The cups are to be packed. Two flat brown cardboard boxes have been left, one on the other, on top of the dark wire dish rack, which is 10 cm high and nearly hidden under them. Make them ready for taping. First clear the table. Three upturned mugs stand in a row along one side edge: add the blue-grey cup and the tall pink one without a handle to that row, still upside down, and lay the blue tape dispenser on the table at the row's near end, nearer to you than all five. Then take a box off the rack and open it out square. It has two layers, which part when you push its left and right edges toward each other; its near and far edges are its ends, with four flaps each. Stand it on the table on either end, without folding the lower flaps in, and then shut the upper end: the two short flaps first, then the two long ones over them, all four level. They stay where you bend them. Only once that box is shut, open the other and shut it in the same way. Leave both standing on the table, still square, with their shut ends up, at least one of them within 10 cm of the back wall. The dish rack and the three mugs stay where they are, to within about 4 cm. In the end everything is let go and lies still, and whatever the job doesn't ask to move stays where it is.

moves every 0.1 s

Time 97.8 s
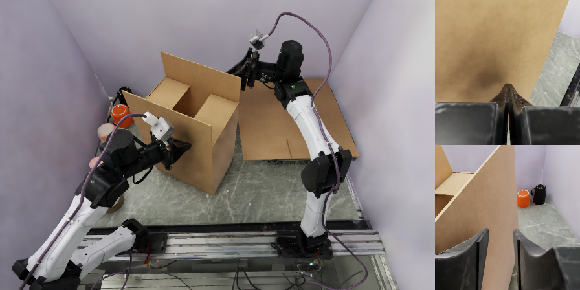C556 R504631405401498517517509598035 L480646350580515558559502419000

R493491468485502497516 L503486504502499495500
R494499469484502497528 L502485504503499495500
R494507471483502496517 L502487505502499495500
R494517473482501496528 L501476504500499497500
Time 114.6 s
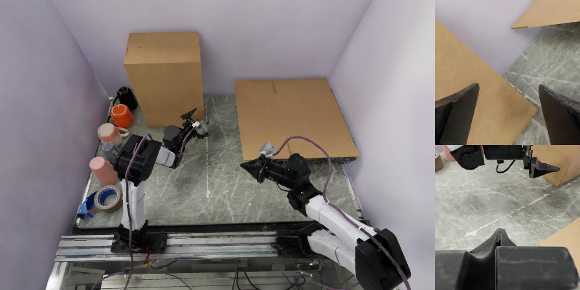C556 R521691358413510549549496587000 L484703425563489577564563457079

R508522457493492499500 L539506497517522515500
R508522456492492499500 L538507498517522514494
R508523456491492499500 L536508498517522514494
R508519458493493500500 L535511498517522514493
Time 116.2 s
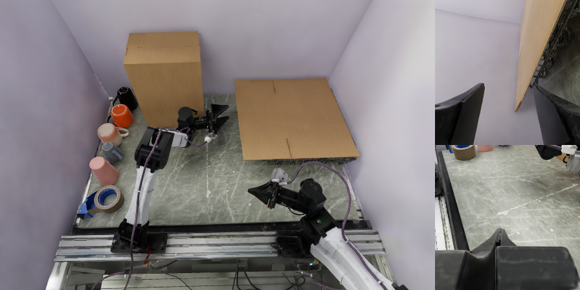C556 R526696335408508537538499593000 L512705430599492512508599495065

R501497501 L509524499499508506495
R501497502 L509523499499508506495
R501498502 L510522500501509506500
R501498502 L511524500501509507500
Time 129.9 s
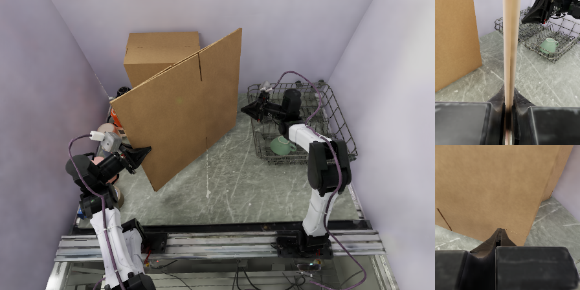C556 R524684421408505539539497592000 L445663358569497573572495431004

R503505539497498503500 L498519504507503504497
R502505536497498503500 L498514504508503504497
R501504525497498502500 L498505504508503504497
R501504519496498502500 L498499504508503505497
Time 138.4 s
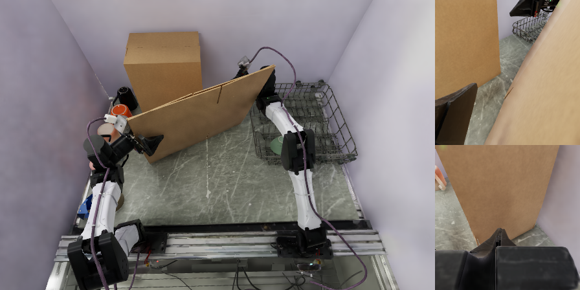C556 R504680449409501542542500591000 L444668380565496576576500435083

R499503500 L502501494508511508480
R499503500 L501501495510511509488
R499503500 L501498495511511509480
R500503500 L501497494512511510488
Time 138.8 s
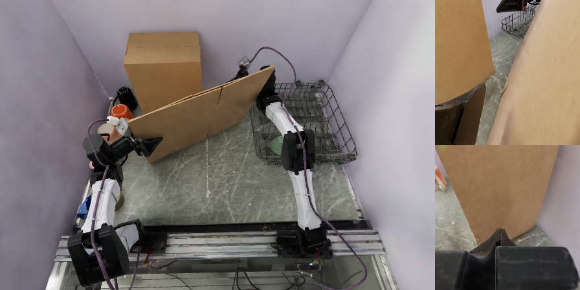C556 R504680449409501542542500591000 L446671378575497567567506426058

R499503500 L501497494512511510480
R500502500 L499496495513510510487
R499503500 L499496496513510509479
R500503500 L498495496514509510487
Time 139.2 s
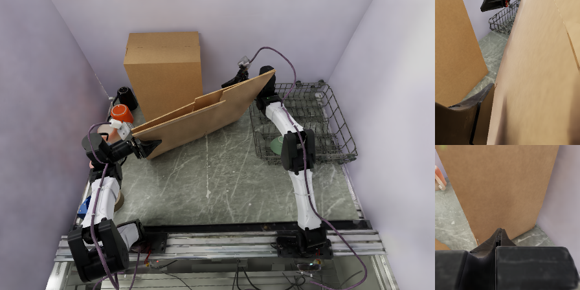C556 R504680449409501542542500591000 L447673376582499558557513419035

R500502500 L498493497515509510479
R499502500 L497490497516509510487
R500502500 L494493498513506507486
R500502500 L492496500508503504494
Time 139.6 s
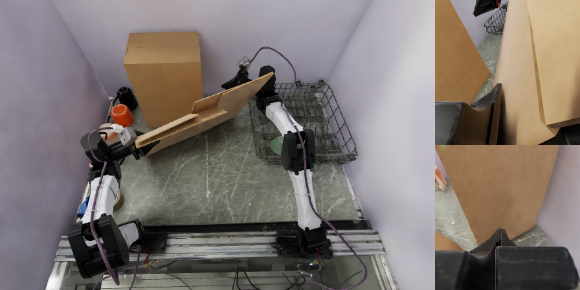C556 R504680449409501542542500591000 L447674375586499551549526417018

R500502500 L491499501506501503495
R499502500 L493499502504500502500
R500502500 L493502502
R500502500 L493504502501498500500
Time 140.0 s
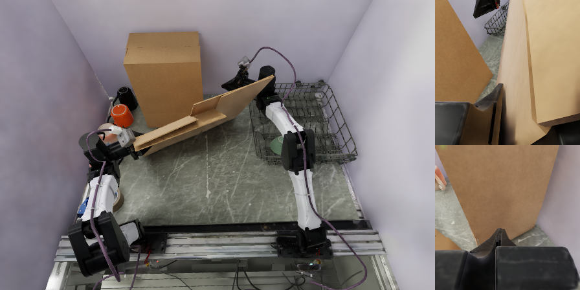C556 R504680449409501542542500591000 L446674375587499549547530417017

R500502500 L492507503
R500502500 L492509503499497499500
R500502500 L493507504498497499500
R500502500 L493505503497497499500
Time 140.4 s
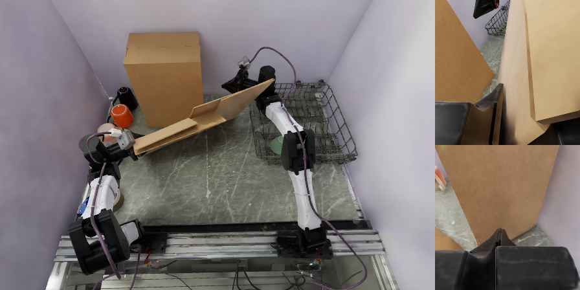C556 R504680449409501542542500591000 L446675374587498549547533418016

R500502500 L494505503496497498500
R500502500 L494505503496497498500
R500502500 L494505503496497498484
R500502500 L495504503496497498484
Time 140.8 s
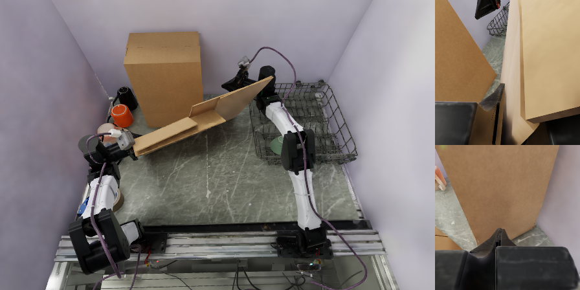C556 R504680449409501542542499591000 L445674375587498550547536420008

R499502500 L496505502494498498489
R500502500 L499508500491500496500
R500502500 L499508500491500496500
R500502500 L500508499491500496500
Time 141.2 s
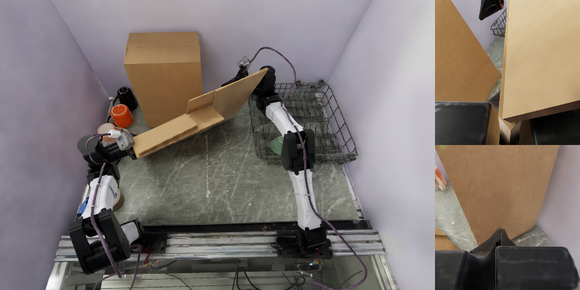C556 R504680449409501542542500591000 L444674375586498550547538420004

L500507499492500497498
L500506499492500497498
L500507499492500497498
L500507499493500497498
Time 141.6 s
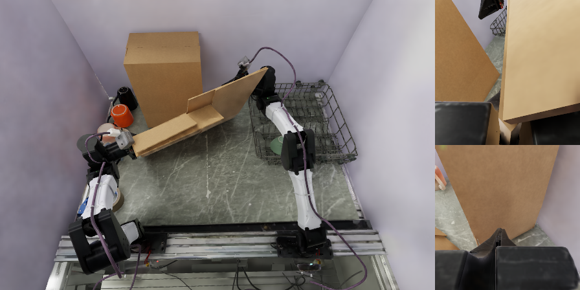C556 R504680449409501542542500591000 L444674375586498550548536420004

L500506498494500498498
L500505499495499498498
L500504499496499498498
L499502502
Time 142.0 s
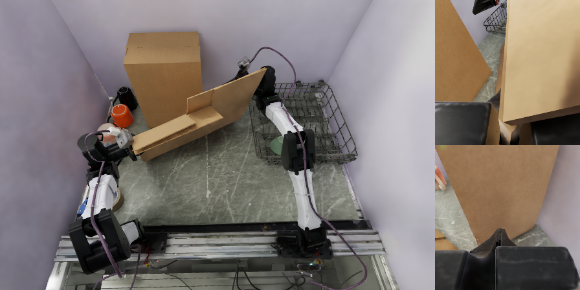C556 R504680449409501542542500591000 L445676374587499549548527416004

L499499503503498501498
L499497503505498502498
L498495503507498503498
L498493503507498503498
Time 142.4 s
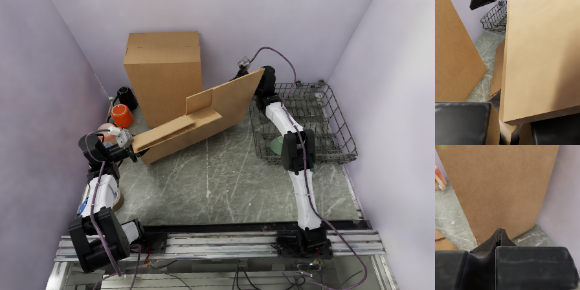C556 R504680449409501542542500591000 L445678374587500549548523415004

L498492503508498503498
L498492503508498503498
L498493503507499503498
L498492503507499503498
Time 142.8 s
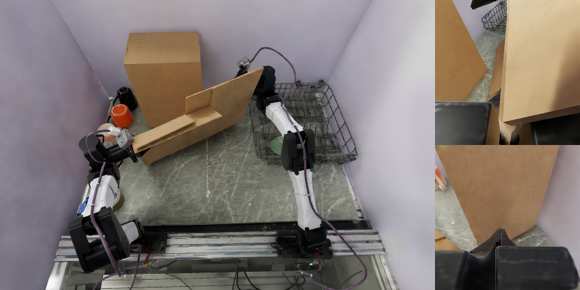C556 R504680449409501542542500591000 L444678374586500551549522416004

L499492503507499503498
L499492502507500503498
L501492500507502503498
L502492498507503503498
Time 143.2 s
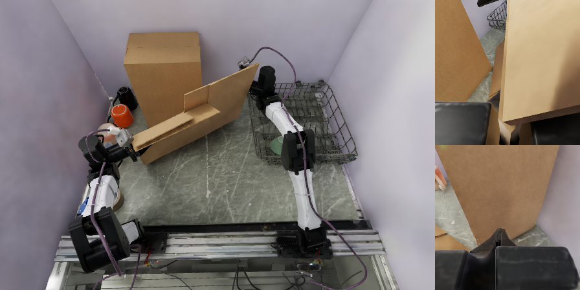C556 R504680449409501542542500591000 L443678376584500554553522418004

L503492497507504503498
L504493497506504503498
L503494497505504503498
L503495498504503502498
